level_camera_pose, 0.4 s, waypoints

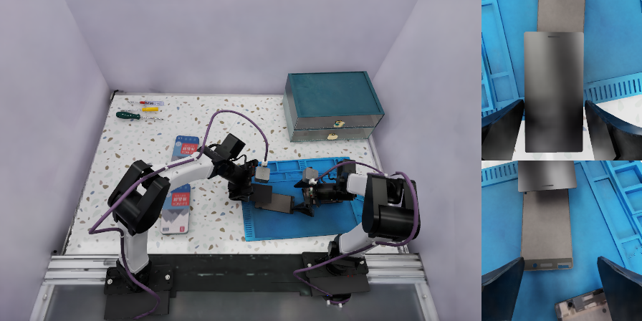R 214 915 408, -89 42 18, 19 -1 98, 85. L 48 889 420, 69 72 -8, -12 0 -99, 67. Camera 957, 2 86 52, 100 -2 0
R553729352411542518519499598085 L512722355569572492488500401067

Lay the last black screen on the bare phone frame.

R553728350410540516518501598085 L513722354570571490486500401055
